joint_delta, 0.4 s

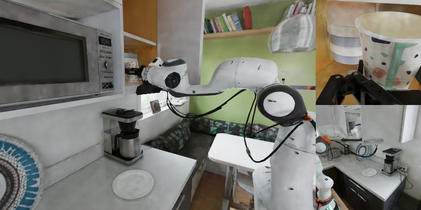R joints 18 -8 -23 -95 -114 163 109, 704 -72 634, 92 -36 14, 36 93 -1, 71. Camera 113 601 613, 52 -83 -20, -85 -53 1

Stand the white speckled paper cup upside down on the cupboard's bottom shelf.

R490590489592471475559499
